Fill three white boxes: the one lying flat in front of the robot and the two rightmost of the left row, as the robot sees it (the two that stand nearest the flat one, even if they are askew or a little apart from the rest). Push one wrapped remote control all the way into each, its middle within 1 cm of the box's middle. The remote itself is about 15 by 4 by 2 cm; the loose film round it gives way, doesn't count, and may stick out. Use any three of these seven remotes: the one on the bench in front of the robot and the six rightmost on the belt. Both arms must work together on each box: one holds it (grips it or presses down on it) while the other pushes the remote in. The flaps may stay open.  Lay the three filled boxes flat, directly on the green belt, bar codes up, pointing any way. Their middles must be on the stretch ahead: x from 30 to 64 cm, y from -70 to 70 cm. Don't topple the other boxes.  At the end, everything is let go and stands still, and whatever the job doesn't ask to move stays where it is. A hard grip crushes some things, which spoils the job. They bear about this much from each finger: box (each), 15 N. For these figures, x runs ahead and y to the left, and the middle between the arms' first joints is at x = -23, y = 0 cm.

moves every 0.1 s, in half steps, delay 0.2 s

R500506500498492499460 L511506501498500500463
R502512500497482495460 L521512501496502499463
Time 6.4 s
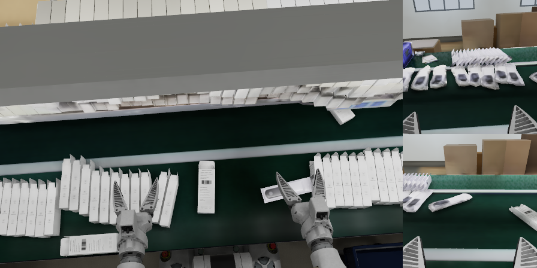C570 R572782323492540591600501509119e566727163 L443778315492536593600500508119e455725153

R500518502496474493464 L533520502494502499482
R500524500494468491488 L540524505494502501500
R499524502492466492495 L542524504494504501500
R499524502494464491500 L542526504492504500500
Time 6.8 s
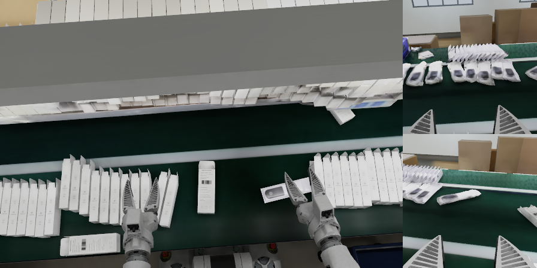C570 R573785322478543587597497526063e574732166 L449782316493540592600500507080e454727154

R500524502494464491500 L542528504492502500500
R500524502494466491500 L543524506494502501500
R501522504494466491500 L542526504494504501500
R503522503493464489500 L542526504492504500500
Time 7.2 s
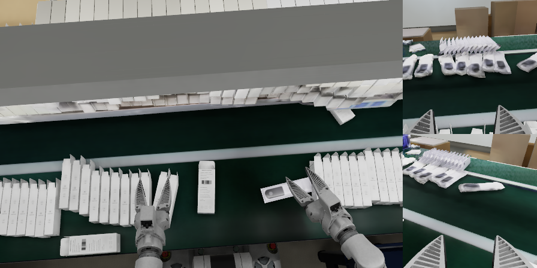C570 R573790322461550577587493549063e591740173 L458787317495544590600500506080e454732156

R503524503493464489500 L542526504492502500500
R503522503494466491500 L540524505494502501500
R503520505496466491500 L540526505492504502500
R505518505496464491500 L540528505492504500500
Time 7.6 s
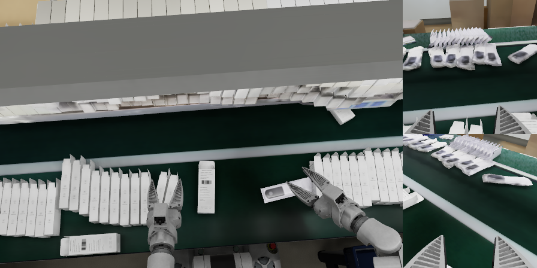C570 R574796321447557562571491570063e607743184 L467792317497549587600500504080e454738160

R507518504495464489500 L541526506494502499500
R508518506495466489500 L540526505494502501500
R508520506495466489500 L540526505492502502500
R505522505493464489500 L540526505492502500500
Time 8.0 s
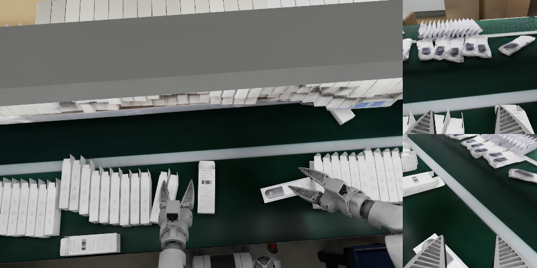C570 R574800321437563545551490585063e620743198 L477797318499553585600500501080e456744164

R508522506495464489500e560468586 L539526507494502499500
R510520508495464489500e558458587 L538528505494502501500
R506522501493464489500 L538528505492502502500
R507520504495464489500 L538528505492502500500
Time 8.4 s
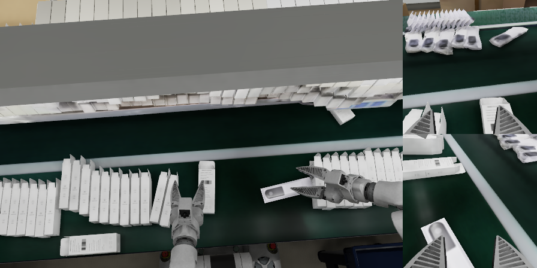C570 R575806321433570525527492596063e631740214 L485803318500557582600500499080e459750169

R507508511499480494500e524468558 L520516505e508516517
R508508515501480494500e524462562 L520520505496502501500
R506524501496472491500 L530526503
R508508508499482494500e510480551 L521518501e501512514
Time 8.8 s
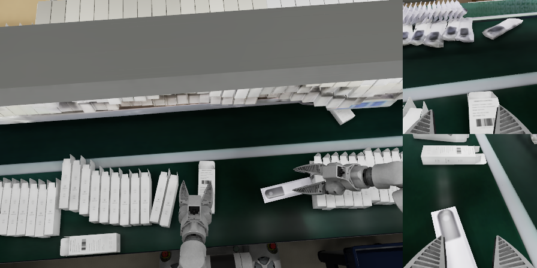C570 R576810320433574509508495600063e637734228 L491807319501561580600500498080e462754173

R509492518503492497500 L509506504
R503508503499488496500 L516510504498502499500
R502514501497484495500 L521514503
R504498516501490498500e499496531 L516510500e499512513
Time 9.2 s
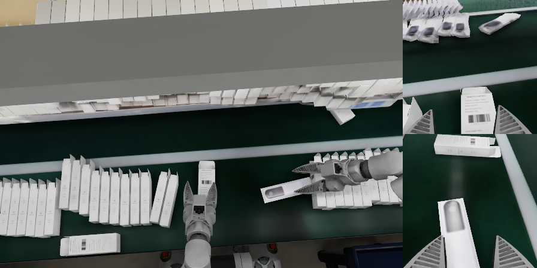C570 R577814319435576500497497600063e639730237 L494810319501562579600501498080e462756175

R505492519503492497500e496508526 L513510501498500499500
R503504505500490498500 L513510503
R502502510500490498500 L515512501498502500500
R504498517503492497500 L513510501
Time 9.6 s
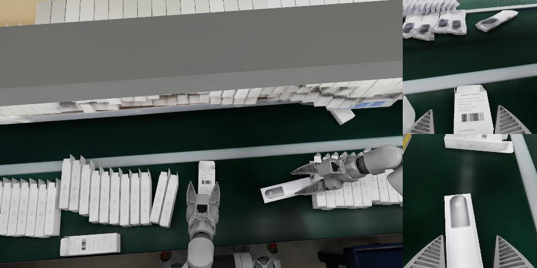C570 R577816319437577493489500599063e638730243 L497812320502563578600500497080e462757177

R502496516504496499500e495508514 L506506501e496508509
R501500506500494498500 L506504501
R502506501500492498500 L510506500498502499500
R503502512501494498500 L512510499
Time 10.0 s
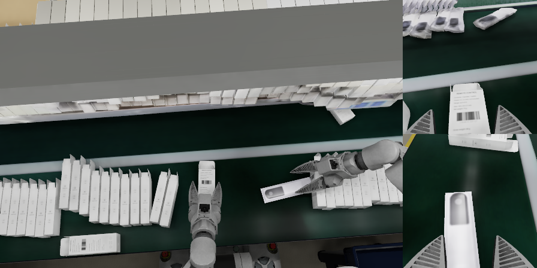C570 R578817320438578490484500599063e637732246 L498814320502563578600501497080e462758178

R501502506500494498500 L511508501
R501500506 L508504500
R502498508e503494503 L507500502
Re504490501 L504498501
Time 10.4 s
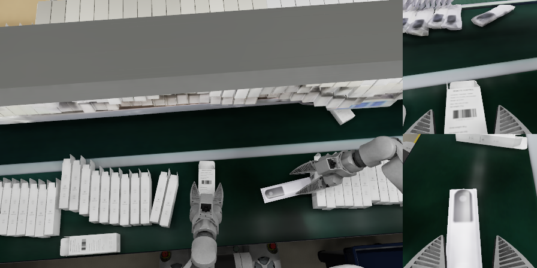C570 R578817321440579488480500598063e636734248 L499815320503564577600500496080e462759179

R501496506 L502498501
R499498504
L504498501
hold
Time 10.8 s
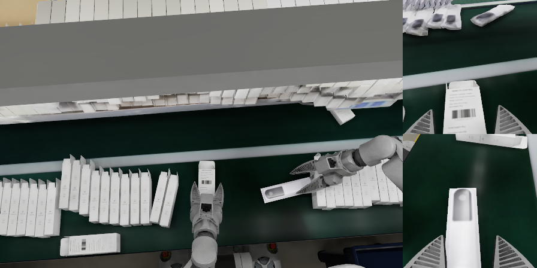C570 R578817321440579487480501598063e636733249 L499815320503564577600500496080e462759179

hold
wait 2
R496500493 L499504502
R492502485 L497508505498498500500
R488504478 L495512505
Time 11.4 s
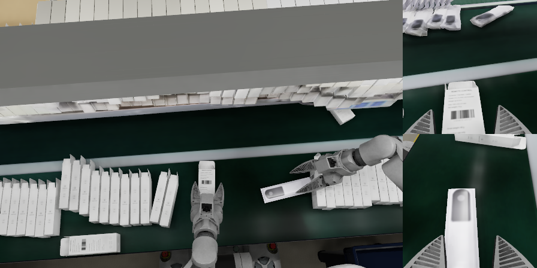C570 R578817321440579488480500598063e637733249 L500815320503564577600500496080e463759179

R488506476500498500500 L495514503
R493504479 L496512501
R496512484 L499512504
R498520490 L499514506
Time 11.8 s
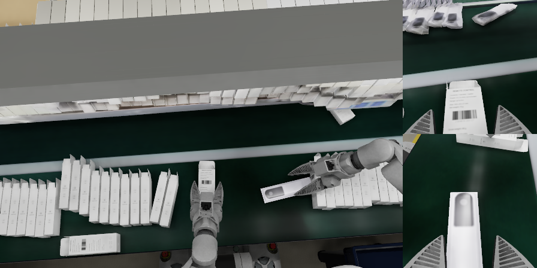C570 R576817319440579489480499598063e638731247 L499817321502564576600500497080e463760180

R499522496 L498514507
R500520502 L498514507
R500514502 L499512504
R500512500 L501512504
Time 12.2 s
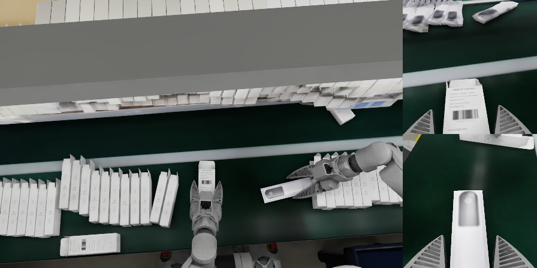C570 R575821317440579488480500598063e637732246 L498819322502565576600500497080e463760181

R501514498 L501514506
R501514498 L499514506
R502510500 L499512506
R501510498 L501512506
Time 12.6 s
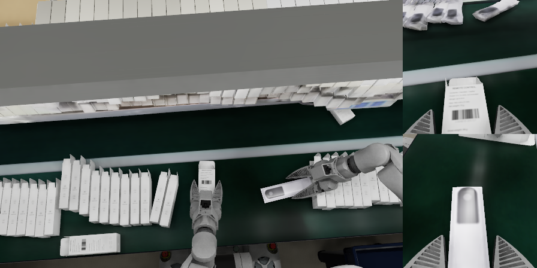C570 R575823318439579488480499598063e636735247 L499822323502565576600500497080e463761182

R501510498 L501512504
R501512498 L499512504
R501510498 L501510504
R501504498e501494506 L500504502
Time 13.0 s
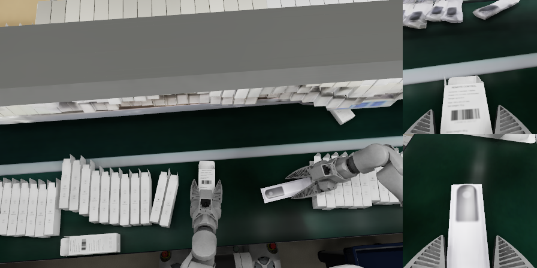C570 R575825318439579488480499598063e636736247 L498824324502565576600500497080e463762183

R501502498e503492505
R503498503
hold
hold
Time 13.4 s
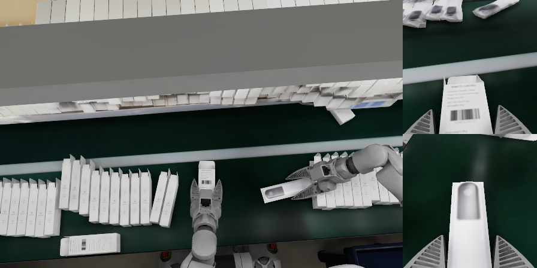C570 R576825318440579488480500598063e636735247 L499824325502564576600500497080e463762183

hold
R500500498500500500476 L500502500500498500490
R500500498500500500476 L500502500500498500490
R500500498500498500490 L500500498500500500494
R500500498500498500495 L501500498
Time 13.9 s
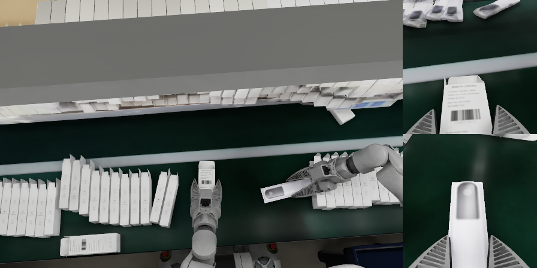C570 R576825318440579488480499598044e636735247 L498824325502564576600500498071e463762183

R500502500500500500495
R502502500500500500495
R502502500500500500505
hold
hold
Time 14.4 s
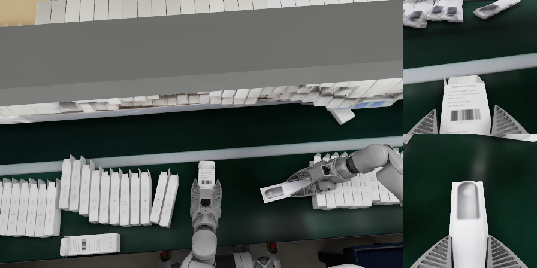C570 R575825318439579488479499598044e636735247 L499824325502564576600500497071e463762183

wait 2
R500494498 L501482498500504500500
R500488498 L503464495500510500500
R498478499 L503472487500522502500
R496474501 L506486482500532502500
R490478494500504498500 L507496480499536502500
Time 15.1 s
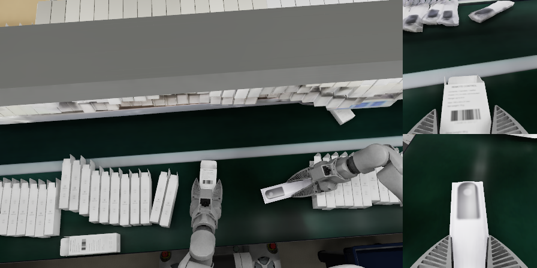C570 R576823317440579488479499598044e637733247 L500820323509564576599499489071e458762183

R485482489500508498500 L510496481500538502500
R484490477498508499500 L510494481500538502500
R484498469495508497500e504492468 L510494481500538502500
R484502467495508497500e496522458 L510496481500536502500
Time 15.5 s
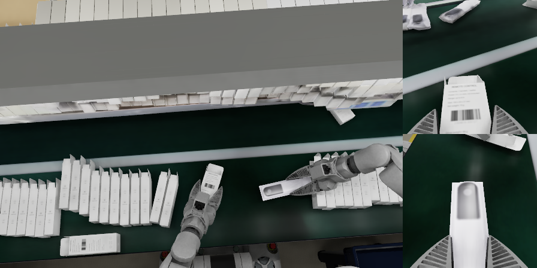C570 R573818318439579492483497599044e639727244 L503819319528565571593500464071e442760185

R477510458494510499500 L510496481500536502500
R478506462494508499500 L511492485502536500500
R480504468496508499500 L509492487502538501500
R480502476498510499500e492526459 L509500485502538501500
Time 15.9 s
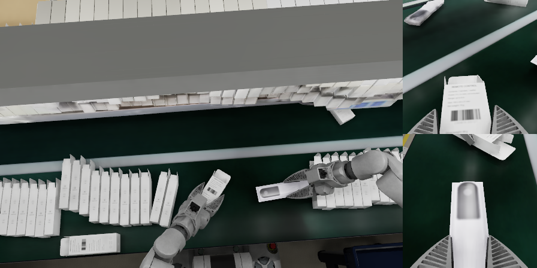C570 R569817314440580494489499599044e639728238 L505818315546565561581499441071e426757191

R477502475498510499500e490526457 L504502491502536501500
R476496479500510500500 L504506493500536502500
R478498479500510498500 L503506495500536502500
R478500479498510499500 L500504498502536501500
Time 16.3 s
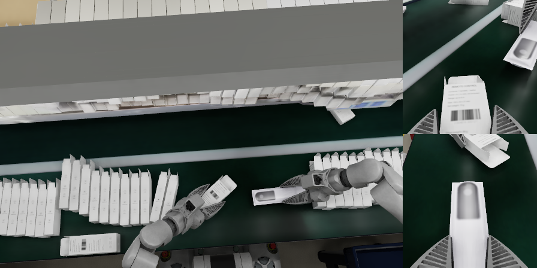C570 R566817310441581498495499600044e638731231 L508819311560565547562499421071e414753199

R479498481500508498500 L500504498502536501500
R478500485500508498500 L500504498502536501500
R475502483500508498500 L501502498502536501500
R476502487500506498500 L500502500502536501500
